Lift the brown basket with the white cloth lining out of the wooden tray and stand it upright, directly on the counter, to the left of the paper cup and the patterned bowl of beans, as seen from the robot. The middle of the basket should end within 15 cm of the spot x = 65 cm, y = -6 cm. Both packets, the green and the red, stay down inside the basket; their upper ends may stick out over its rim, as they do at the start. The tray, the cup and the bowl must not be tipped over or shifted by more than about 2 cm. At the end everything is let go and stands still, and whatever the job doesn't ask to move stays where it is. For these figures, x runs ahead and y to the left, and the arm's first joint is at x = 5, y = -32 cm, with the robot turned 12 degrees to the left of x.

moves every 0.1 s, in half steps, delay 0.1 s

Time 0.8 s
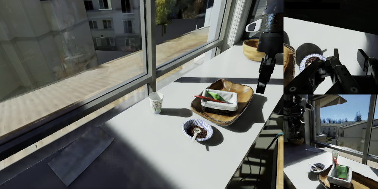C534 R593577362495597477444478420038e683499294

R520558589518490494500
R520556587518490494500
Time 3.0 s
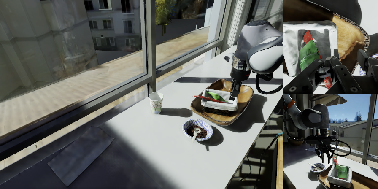C534 R605621413504599510459511409038e650487324

R506516528
R506514526
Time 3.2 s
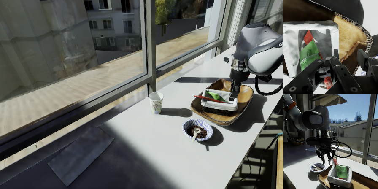C534 R605622414505599510459511409038e649488325

R504516524
R504514522
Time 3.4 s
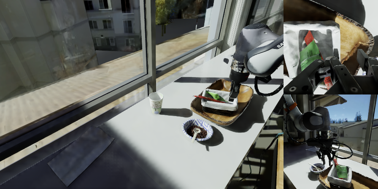C534 R606624415505599510459511409038e648488327

R504510520
R502506518
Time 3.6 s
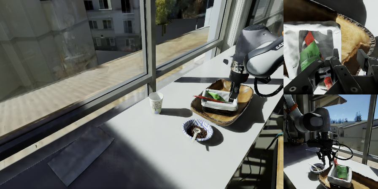C534 R606625415505599510460512409038e647488327

R502502518
R502498518
